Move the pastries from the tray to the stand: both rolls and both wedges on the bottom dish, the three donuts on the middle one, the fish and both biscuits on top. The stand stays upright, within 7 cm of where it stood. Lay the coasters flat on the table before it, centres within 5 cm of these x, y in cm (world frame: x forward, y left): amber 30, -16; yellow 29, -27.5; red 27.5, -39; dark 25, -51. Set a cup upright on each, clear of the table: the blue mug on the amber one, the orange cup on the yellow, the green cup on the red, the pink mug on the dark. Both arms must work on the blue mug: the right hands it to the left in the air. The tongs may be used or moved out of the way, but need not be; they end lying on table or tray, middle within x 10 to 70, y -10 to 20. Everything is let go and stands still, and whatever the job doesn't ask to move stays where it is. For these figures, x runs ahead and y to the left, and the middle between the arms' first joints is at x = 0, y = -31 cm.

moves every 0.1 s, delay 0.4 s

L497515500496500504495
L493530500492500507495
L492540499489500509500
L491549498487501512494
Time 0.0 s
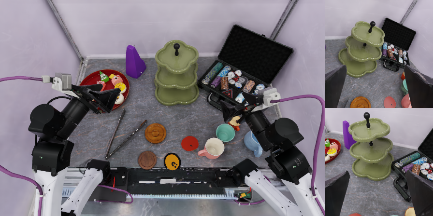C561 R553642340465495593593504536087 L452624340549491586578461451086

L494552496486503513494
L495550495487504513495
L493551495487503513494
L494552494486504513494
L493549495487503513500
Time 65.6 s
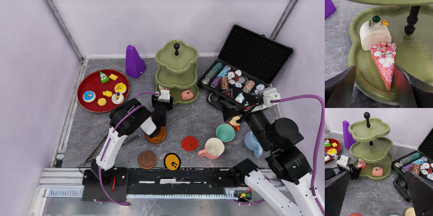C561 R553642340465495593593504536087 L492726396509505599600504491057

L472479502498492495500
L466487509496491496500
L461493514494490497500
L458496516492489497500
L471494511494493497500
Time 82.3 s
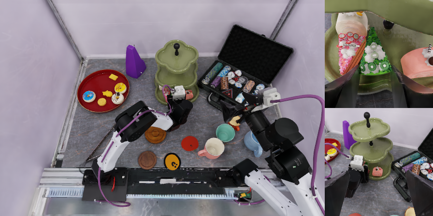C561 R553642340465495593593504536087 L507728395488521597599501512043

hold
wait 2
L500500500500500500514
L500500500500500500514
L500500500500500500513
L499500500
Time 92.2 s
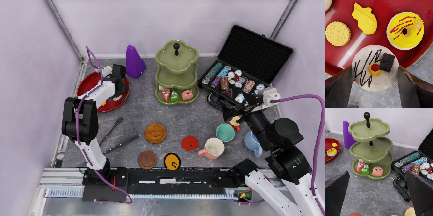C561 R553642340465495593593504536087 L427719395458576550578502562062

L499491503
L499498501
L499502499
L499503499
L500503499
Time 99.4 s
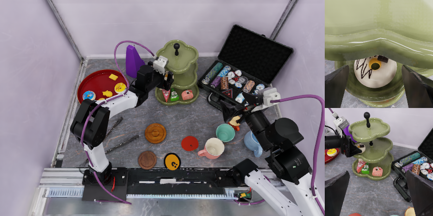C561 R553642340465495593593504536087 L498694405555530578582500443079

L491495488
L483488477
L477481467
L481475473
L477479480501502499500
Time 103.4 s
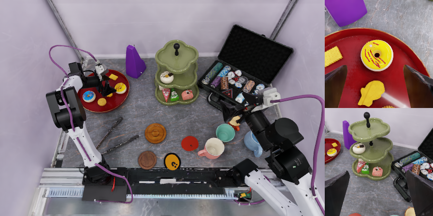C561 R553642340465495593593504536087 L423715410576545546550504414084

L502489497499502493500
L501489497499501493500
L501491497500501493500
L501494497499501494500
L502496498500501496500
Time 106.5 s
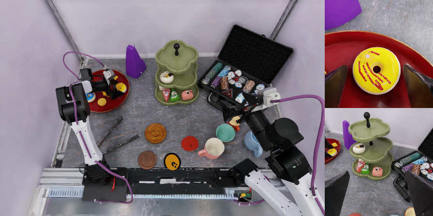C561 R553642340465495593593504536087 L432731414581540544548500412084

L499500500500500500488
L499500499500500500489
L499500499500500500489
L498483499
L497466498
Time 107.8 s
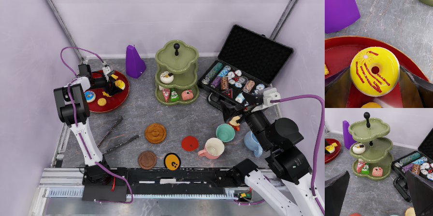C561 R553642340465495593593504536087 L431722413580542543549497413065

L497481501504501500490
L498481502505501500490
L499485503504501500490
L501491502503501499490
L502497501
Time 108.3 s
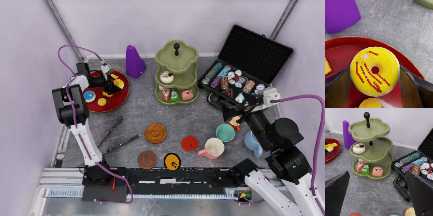C561 R553642340465495593593504536087 L430719412580543543549496413065

L502501500
L502502500
L501503500
L501503500
L500504500
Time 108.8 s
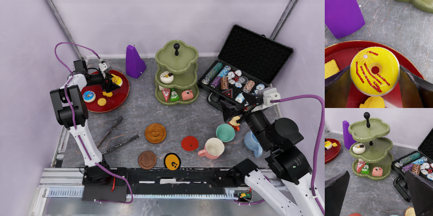C561 R553642340465495593593504536087 L430715413580541544548500413065

L500504501
L500504501
L500503500
L500503500
L520491505501504495490
L540478510503509489490
L558466514505513483490
L570458518507515480490
L572459517506516479490
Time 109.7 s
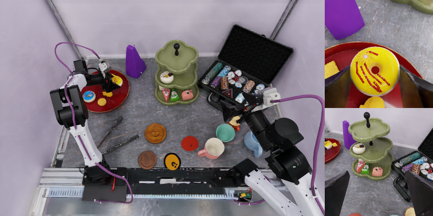C561 R553642340465495593593504536087 L430714413580540544548500412065

L568461517504516479490
L562462517504514480490
L558461517504513481490
L553464515504512483490
L549466514504510485490
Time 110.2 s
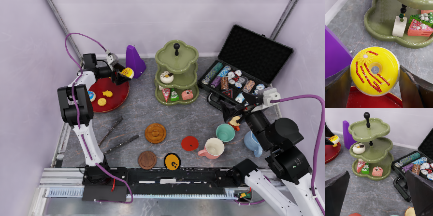C561 R553642340465495593593504536087 L450702418592521534535500406065

L537473511504507489490
L536476510503504490490
L538479510503503491490
L542484512502501492490
L546492511500500493490
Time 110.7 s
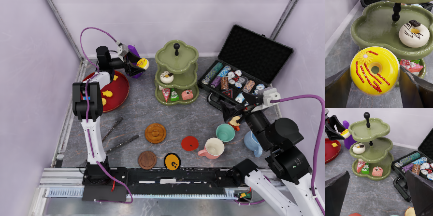C561 R553642340465495593593504536087 L470691423598500517517499402065

L544498511497497494490
L540501515497494495490
L526502516497492496490
L523506518496491497490
L520509519496491497490
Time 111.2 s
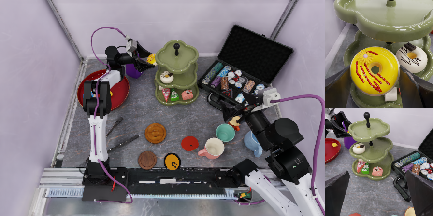C561 R553642340465495593593504536087 L484685423600493506506504400065

L519509519496491497490
L518513517496492497490
L514516515496492498490
L510516515496492498490
L508515515497492498490
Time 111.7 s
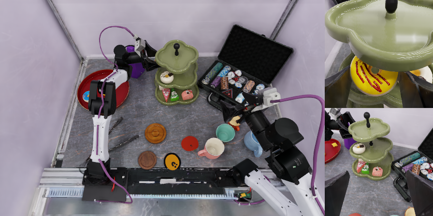C561 R553642340465495593593504536087 L493684424599491505505504400065

L507515514497492498490
L506516514497493498490
L506516513498493498490
L506514512498493498490
L506510512499493498490
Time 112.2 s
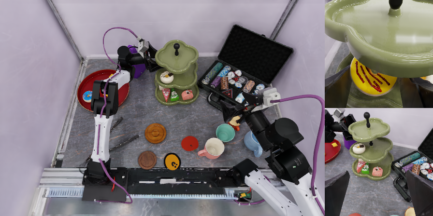C561 R553642340465495593593504536087 L496688424599491506506502400065

L506506511499493498490
L506505511499493498490
L506505511499493498490
L506505511499493497490
L505505510499493498490
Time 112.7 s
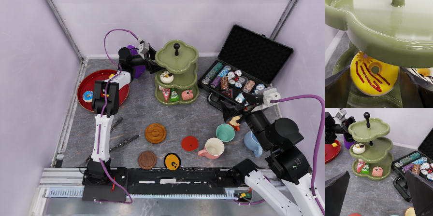C561 R553642340465495593593504536087 L496690425599491506506501400065

L504505509499495498490
L501502507499496499490
L499500504
L499498502
L499498500
L499498499
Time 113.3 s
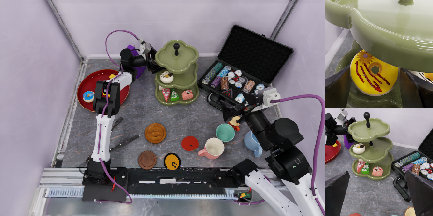C561 R553642340465495593593504536087 L498692427599490510511500401065

L499499499
L499499499
L499498499
L499499499
hold
L499499499
hold
L499498499500501500517
L499498499500501500517
L500498499500501500515
L500498499
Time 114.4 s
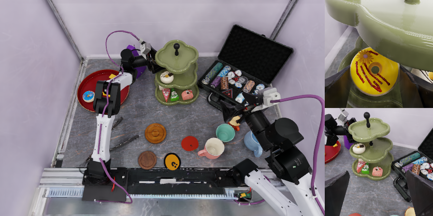C561 R553642340465495593593504536087 L498692428599489513513500401065

L500498499
L500498500
L500498500
L486492498
L473487496
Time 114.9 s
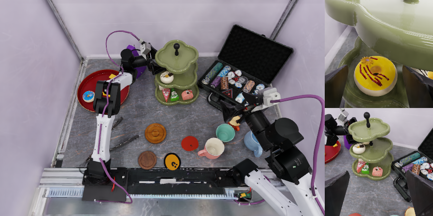C561 R553642340465495593593504536087 L498693427599490512512500401081

L461482494
L463481494
L460478492501495500500
L461478487501491500500
L464481486500490500500
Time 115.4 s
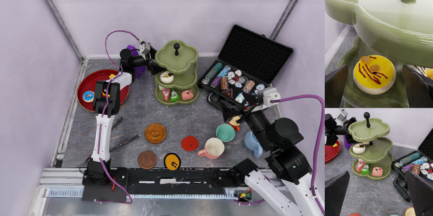C561 R553642340465495593593504536087 L494693427599490511511498401081

L467484488500485500500
L467490493500479500500
L467500494498473500500
L467503497497470501500
L466504499497469501500
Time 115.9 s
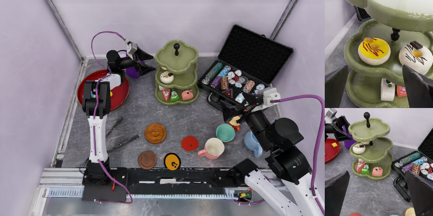C561 R553642340465495593593504536087 L481689424598491518518493402081

L465505500496468502500
L463507500496468502500
L462507500495467502500
L461508499495467502500
L460508498495467502500
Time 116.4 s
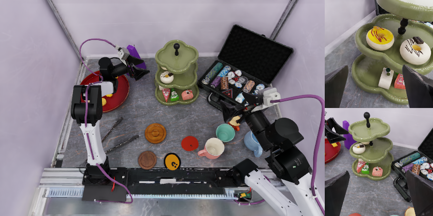C561 R553642340465495593593504536087 L471690419590494544543488411081

L459508497495468503500
L459508496495468503500
L458509495494468503500
L458510493494468503500
L459511492494468503500
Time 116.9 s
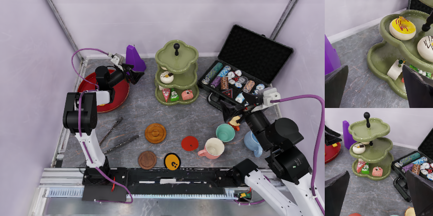C561 R553642340465495593593504536087 L460694417569501572571481432081

L460511491493468502500
L460511490493468502500
L463511489493468502500
L464512487493469501500
L463513486493469501500
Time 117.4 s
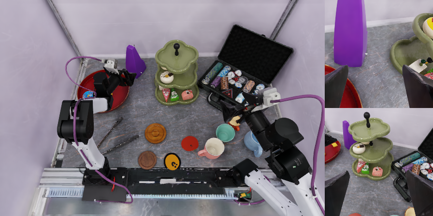C561 R553642340465495593593504536087 L447697415540509591590479462081

L462514485492469501500
L462514484492468501500
L463513483492468501500
L463513482493468501500
L462512482493468501500
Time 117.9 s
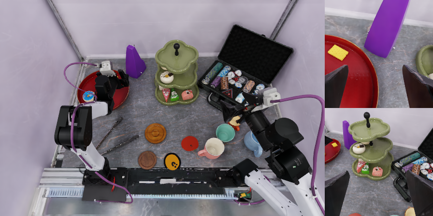C561 R553642340465495593593504536087 L434700413507518598598480497081

L462509482493468501500
L463507483494469501500
L464504485495469501500
L464505485495469502500
L464509483493468502500
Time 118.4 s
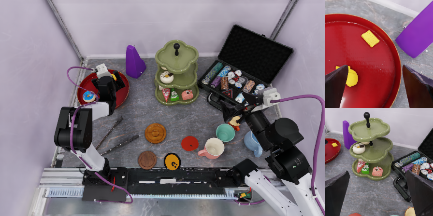C561 R553642340465495593593504536087 L421707407470530590592484536081

L465514482492468502505
L464519480490468502505
L465520479490470502500
L467518479491472503500
L471515479492475503500
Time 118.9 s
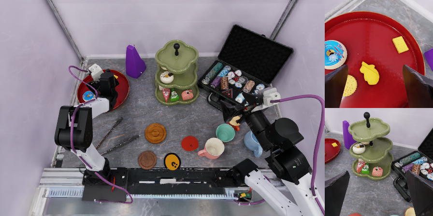C561 R553642340465495593593504536087 L410706405442535574575487565082

L476512481493481503500
L479510483494484503500
L481509484495486503500
L482509486495486504500
L482509487495486504500
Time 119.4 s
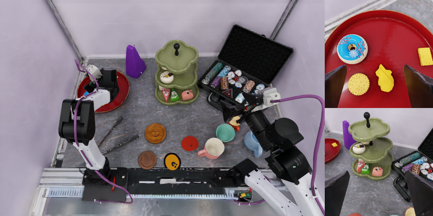C561 R553642340465495593593504536087 L402710402425540553555492583085

L482509487495486504500
L482508486495487504500
L484507486495489504500
L487505488496491504500
L489504490496493504500
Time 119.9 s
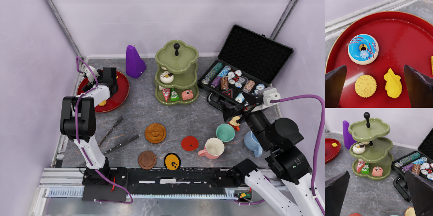C561 R553642340465495593593504536087 L399712400421542544546495589085

L491504491497495505500
L491504492497495505500
L491504492497496505500
L492504493497496504500
L494503494498497503500
